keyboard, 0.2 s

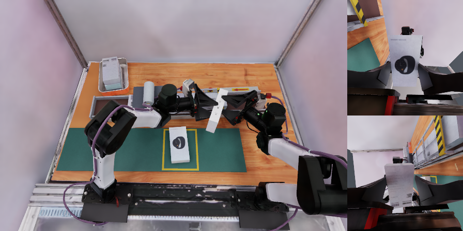R 195 662 439, -62 11 78, 9 99 -7, 85. L 145 659 417, 99 4 14, 3 -100 5, 79. Camera 855, -2 86 51, 100 2 0

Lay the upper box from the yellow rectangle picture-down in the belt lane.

R> a2 r1 j2 L> x12
